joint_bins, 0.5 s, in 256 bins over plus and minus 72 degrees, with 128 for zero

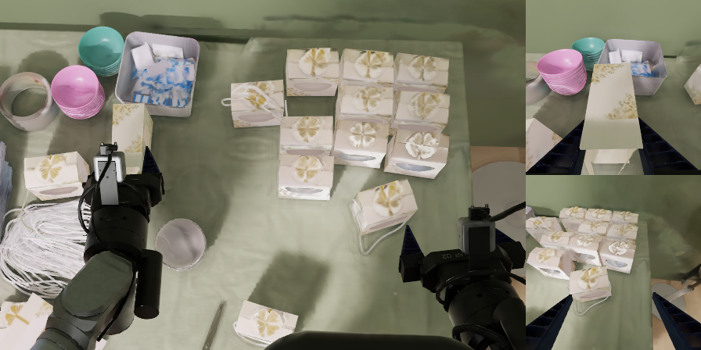R joints 24 -12 7 -134 -14 48 -94, 340 -220 185, 80 13 -58, 15 -99 -1, 103. L joints -10 31 -34 -78 -55 29 -8, 477 269 74, 91 5 -42, 6 -100 0, 53. Camera 125 39 1172, 28 1 -96, 3 -100 0

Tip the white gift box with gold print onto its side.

128 128 128 128 128 128 128 255 128 124 130 136 115 125 118 122
